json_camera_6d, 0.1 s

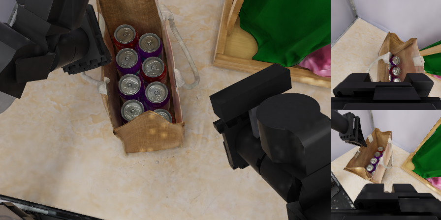R 104 35 493, -33 -43 84, 89 -44 12, 0. L -126 -100 566, 13 -34 93, 95 -22 -21, 32. Camera 762, 0 -28 -96
{"right": {"position": [0.104, 0.035, 0.493], "rotation": [-0.319, -0.790, -0.524, 0.889, -0.441, 0.124], "gripper": 0.000}, "left": {"position": [-0.126, -0.100, 0.566], "rotation": [-0.281, -0.913, -0.297, 0.952, -0.224, -0.211], "gripper": 0.032}}

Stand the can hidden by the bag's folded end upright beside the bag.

{"right": {"position": [0.104, 0.035, 0.493], "rotation": [-0.319, -0.790, -0.524, 0.889, -0.441, 0.124], "gripper": 0.000}, "left": {"position": [-0.126, -0.104, 0.572], "rotation": [-0.275, -0.915, -0.294, 0.950, -0.212, -0.229], "gripper": 0.029}}
